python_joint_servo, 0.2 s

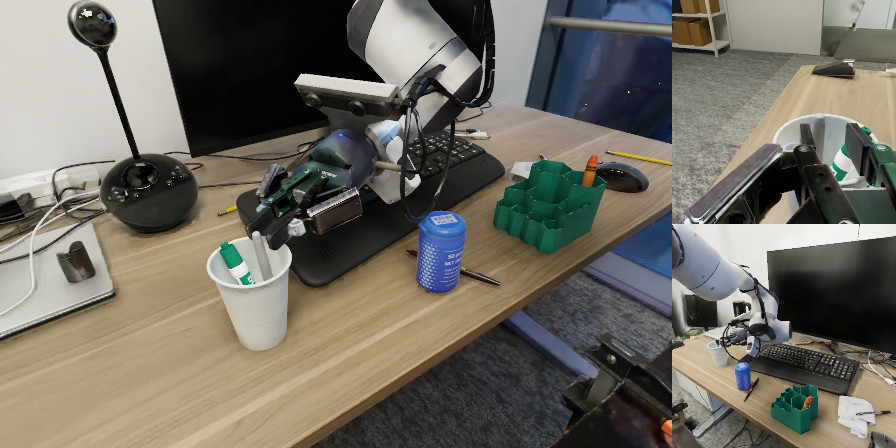R joints 14 71 -9 -64 78 85 43, 607 354 131, -38 90 -21, 92 39 -1, 30. Camera 252 455 368, 75 -39 -54, -48 -87 -4
arm.servo_j([0.240, 1.235, -0.151, -1.121, 1.361, 1.489, 0.755])
arm.gripper.move(0.030)

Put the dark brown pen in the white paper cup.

arm.servo_j([0.220, 1.160, -0.170, -1.174, 1.326, 1.465, 0.735])
